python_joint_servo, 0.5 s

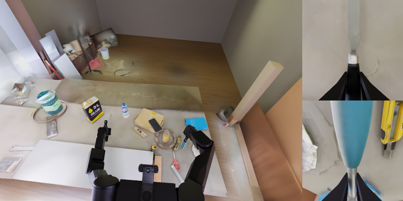R joints -74 28 112 -43 52 37 -40, 594 -351 66, 17 -10 -98, 48 88 -1, 12. L joints 36 -30 -11 53 29 -3 -64, 562 441 63, 40 6 -91, 13 -99 -1, 20. Camera -127 -17 1281, 69 4 -72, 7 -100 2
right.servo_j([-1.293, 0.490, 1.958, -0.752, 0.912, 0.643, -0.702])
right.gripper.move(0.012)
left.servo_j([0.621, -0.516, -0.188, 0.920, 0.515, -0.051, -1.118])
left.gripper.move(0.020)

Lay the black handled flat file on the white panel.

right.servo_j([-1.296, 0.495, 1.952, -0.759, 0.916, 0.646, -0.700])
right.gripper.move(0.000)
left.servo_j([0.618, -0.517, -0.183, 0.932, 0.515, -0.048, -1.115])
left.gripper.move(0.000)
